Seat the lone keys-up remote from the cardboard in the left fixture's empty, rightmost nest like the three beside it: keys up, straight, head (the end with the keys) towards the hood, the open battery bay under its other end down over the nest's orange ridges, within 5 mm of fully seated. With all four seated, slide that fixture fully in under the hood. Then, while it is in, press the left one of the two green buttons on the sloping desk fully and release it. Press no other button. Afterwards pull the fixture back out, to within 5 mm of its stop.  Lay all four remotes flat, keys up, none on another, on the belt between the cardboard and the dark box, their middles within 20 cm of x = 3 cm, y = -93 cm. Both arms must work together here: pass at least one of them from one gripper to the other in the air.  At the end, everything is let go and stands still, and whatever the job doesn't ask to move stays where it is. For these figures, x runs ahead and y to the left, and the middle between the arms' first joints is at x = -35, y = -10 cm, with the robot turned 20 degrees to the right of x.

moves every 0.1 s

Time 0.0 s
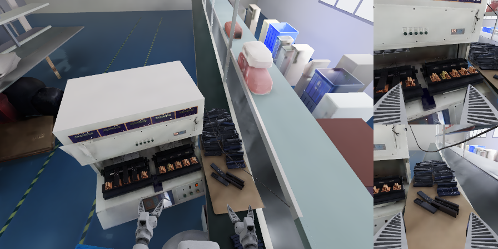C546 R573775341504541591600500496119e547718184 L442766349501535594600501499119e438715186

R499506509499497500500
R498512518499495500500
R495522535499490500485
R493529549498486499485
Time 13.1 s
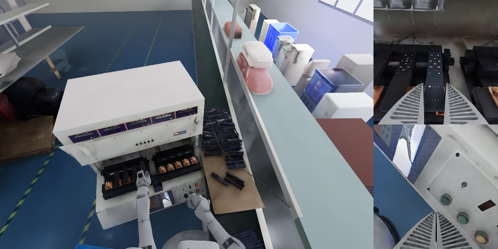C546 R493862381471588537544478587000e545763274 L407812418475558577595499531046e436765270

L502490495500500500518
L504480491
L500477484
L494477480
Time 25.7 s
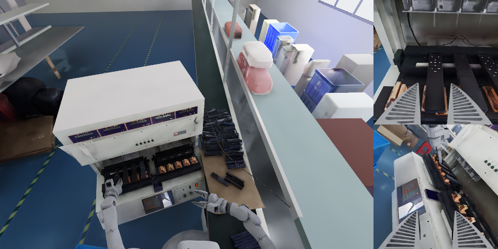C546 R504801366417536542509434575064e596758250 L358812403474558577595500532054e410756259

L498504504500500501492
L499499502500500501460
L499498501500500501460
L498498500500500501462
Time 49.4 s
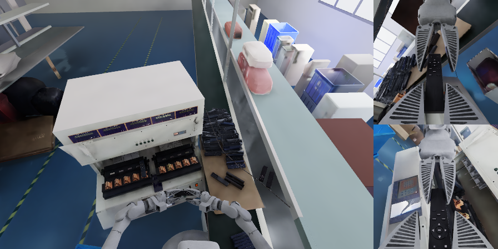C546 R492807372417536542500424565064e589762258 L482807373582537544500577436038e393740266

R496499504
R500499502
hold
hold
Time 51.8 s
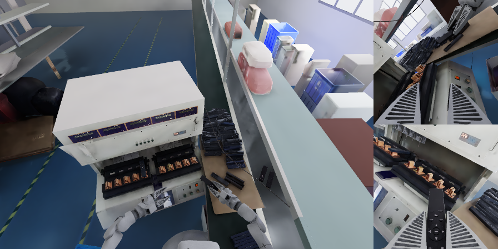C546 R539804390445536575566463566036e589759241 L459799374566531569538566435055e390735244

R553505518483529513490 L473501516492476488500
R559506515485529513490 L472501517492476488500
R563505514486529512490 L472500517492476488500
R566507510488527511490 L472500517492476488500
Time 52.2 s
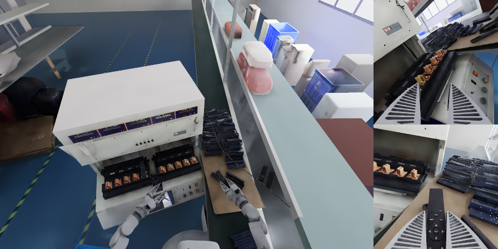C546 R565805395471544585592488538036e580762239 L449799382545530584567551445055e396739234

R566505508491526509490 L472500516492476488500
R567505505493524507490 L472500517492476488500
R565505503494522506490 L472500517492476489500
R567505500496521503490 L472499517492476488500
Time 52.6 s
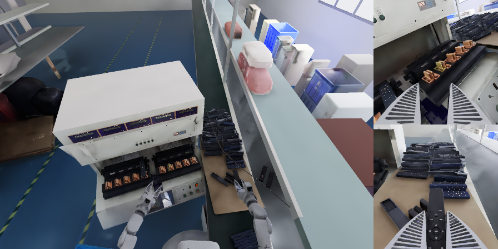C546 R593807396496551586600499506036e573764243 L438800389521536591588534466055e405745231

R567505498498519502490 L474498517493477488500
R567506495499518501490 L474498518493477488500
R568508494498518501490 L474497518493476488500
R566507494498518501490 L476497518493477488500
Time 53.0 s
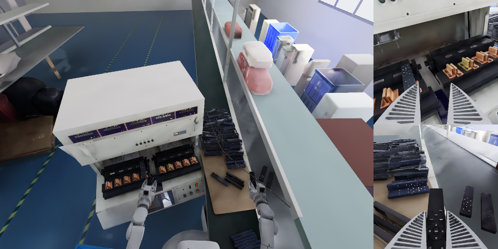C546 R621809393517553583598500480036e570765248 L427800396497544590598518495055e416755236

R567506495499518501490 L477497518493477488500
R567507495499518501490 L478497519494479488500
R567507495499518501490 L481497520495480488500
R562510499499515500490 L478502523495484491500
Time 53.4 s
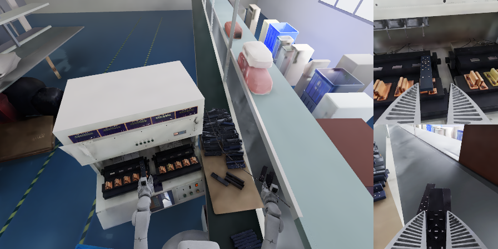C546 R648813390536555576590501456036e570766258 L417800404478554581597505523055e430764252

R558514502499512500490 L479507526496488492500
R551516506500508500490 L481509525498493495500
R544517510500505499490 L487509522499497497500
R531514509 L491507516
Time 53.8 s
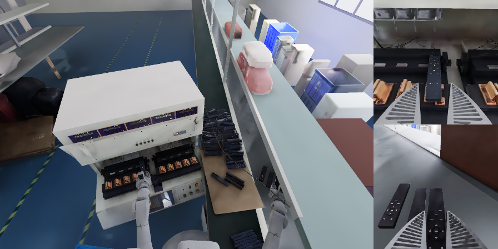C546 R666820391543556571585500448036e574765268 L409804412474558577595501531055e434765265

R522509507 L493503513
R512504504 L497502506
R506500501 L499500502
R503499500
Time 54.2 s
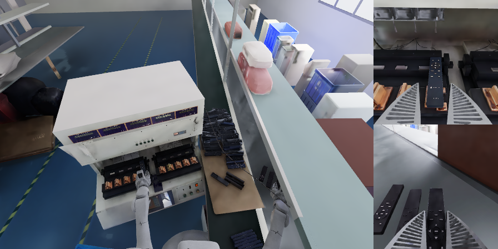C546 R670822393544555571585500447036e576764270 L408804414474558577595501531055e433765267

R503499500
R503499500
R503499500
hold
hold
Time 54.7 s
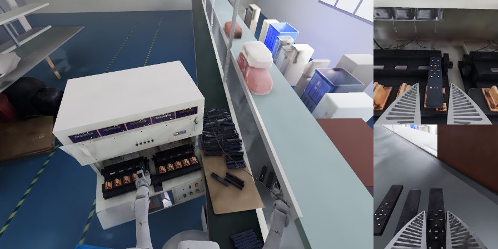C546 R671822393544555571585500447036e577764271 L408804415474558577595501531055e433765267

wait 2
R500505499 L498507507
R499509499498500499490 L496514514
R499511499 L495516514
R498510500 L496515510
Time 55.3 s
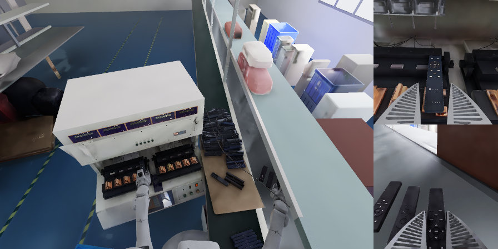C546 R671825392545556570585498447036e576764271 L407810419475558577595500531055e432764270

R499508500 L498510506501500501493
R498505500 L498505502501500501492
R498502500500500500514 L498502500500500501460
R498502500500500500512 L498502498499500501460
